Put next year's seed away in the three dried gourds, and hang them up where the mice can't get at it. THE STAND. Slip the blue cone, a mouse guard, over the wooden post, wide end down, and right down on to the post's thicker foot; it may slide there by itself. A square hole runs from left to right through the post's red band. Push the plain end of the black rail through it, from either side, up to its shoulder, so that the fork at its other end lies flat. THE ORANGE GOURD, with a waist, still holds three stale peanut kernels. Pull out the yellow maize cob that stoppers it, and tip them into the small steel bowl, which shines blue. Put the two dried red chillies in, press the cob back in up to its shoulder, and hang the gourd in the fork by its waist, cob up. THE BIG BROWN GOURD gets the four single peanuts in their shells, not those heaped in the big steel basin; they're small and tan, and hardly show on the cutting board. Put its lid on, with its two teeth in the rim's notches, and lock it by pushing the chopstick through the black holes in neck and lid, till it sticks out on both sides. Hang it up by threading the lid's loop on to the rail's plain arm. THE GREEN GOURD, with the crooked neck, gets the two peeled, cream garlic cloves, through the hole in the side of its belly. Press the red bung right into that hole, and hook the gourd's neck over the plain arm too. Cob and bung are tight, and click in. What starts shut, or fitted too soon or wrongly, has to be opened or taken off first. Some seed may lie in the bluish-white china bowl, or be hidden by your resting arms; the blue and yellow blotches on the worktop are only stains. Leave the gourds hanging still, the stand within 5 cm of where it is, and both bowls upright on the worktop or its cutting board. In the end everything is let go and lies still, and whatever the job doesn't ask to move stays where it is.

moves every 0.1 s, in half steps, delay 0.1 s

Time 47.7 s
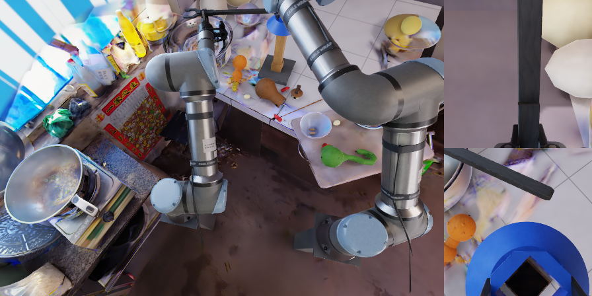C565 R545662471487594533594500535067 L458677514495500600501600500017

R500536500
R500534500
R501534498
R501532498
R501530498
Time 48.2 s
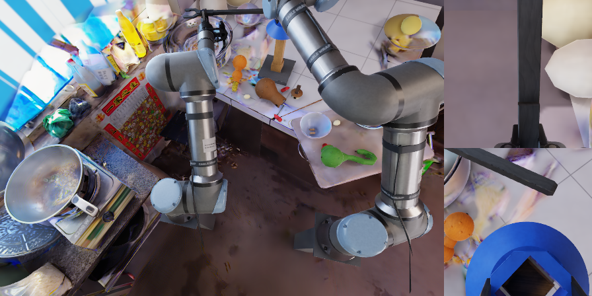C565 R545667471487594533594500535067 L458677514495500600501600500017

R501528498
R501526498
R501524498
R501522498
R501520498
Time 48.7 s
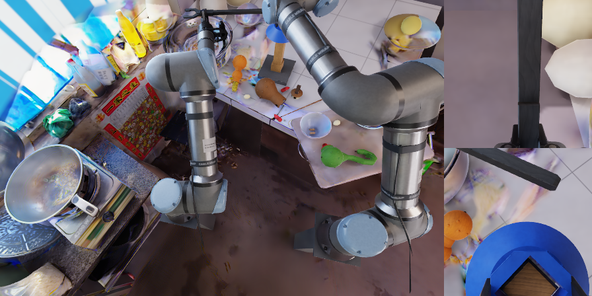C565 R545671471487594533594500535067 L458677514495500600501600500017

R501518498
R500516500
R500514500
R500514500
R501514498
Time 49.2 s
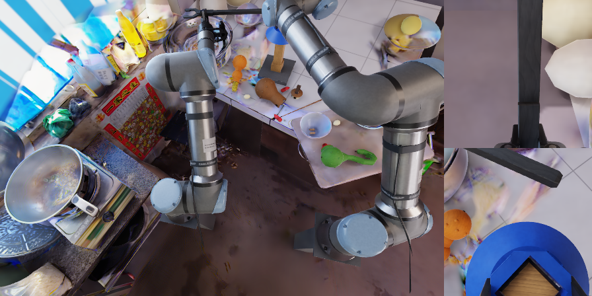C565 R545673471487594533594500535067 L458677514495500600501600500017

R501514498
R501514498
R501514498
R501514498
R501514498
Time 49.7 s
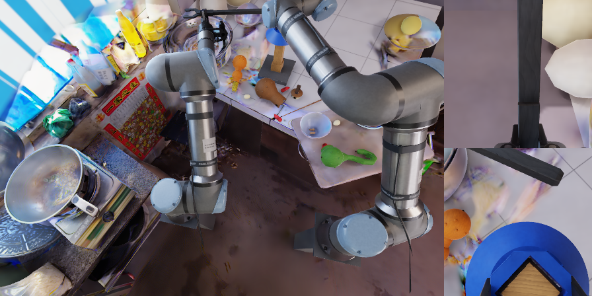C565 R545674471487594533594500535067 L458677514495500600501600500017

R501514498
R501514498
R500514500
R500512500
R500512500
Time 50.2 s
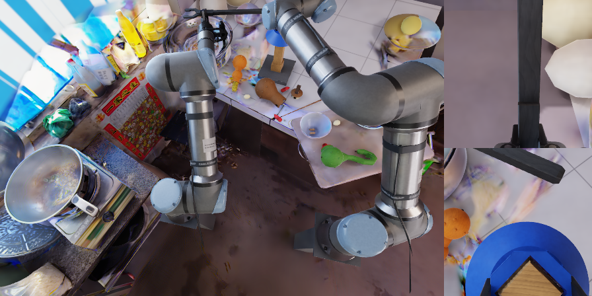C565 R545675471487594533594500535067 L458677514495500600501600500017

R501510498
R501510498
R501510498
R501508498
R501508498
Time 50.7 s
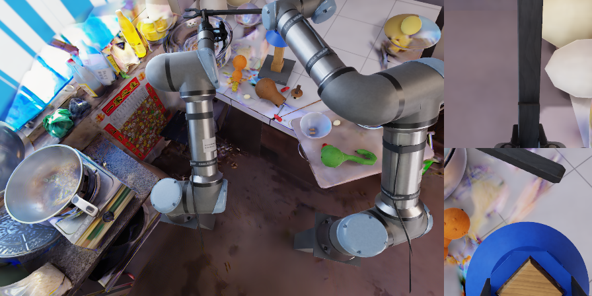C565 R545676471487594533594500535067 L458677514495500600501600500017

R500506500
R500504500
hold
hold
hold
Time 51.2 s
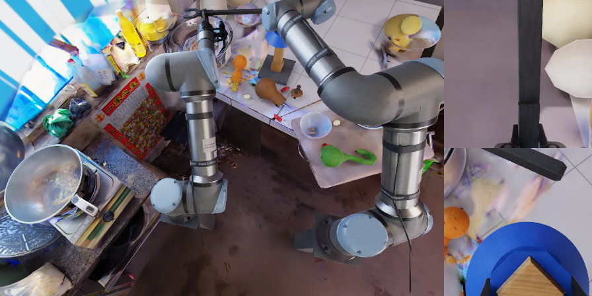C565 R545677471487594533593500535067 L458677514495500600501600500017

R500498500501500498521
R500498500501500498521
R500498500501500498521
R500498500500500500521
R498450495500500500516
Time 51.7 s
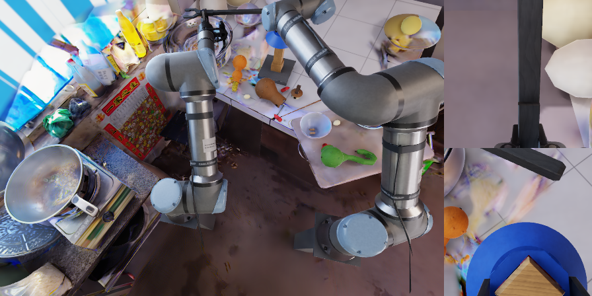C565 R545677471488594533594500535079 L458677514495500600501600500017

R497402492
R496368460
R495348429
R497370426
R497398430
